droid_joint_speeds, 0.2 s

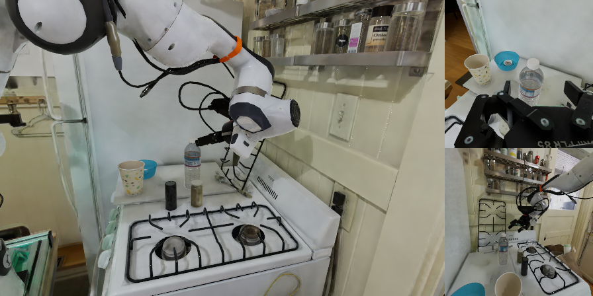R joints -20 31 21 -96 48 93 52, 577 192 244, -31 85 -43, 94 34 0, 87. Camera 252 -535 496, 45 83 -33, 89 -46 5

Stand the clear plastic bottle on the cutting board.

[-0.01, 0.00, 0.02, 0.00, -0.01, 0.00, 0.01, 0.00]
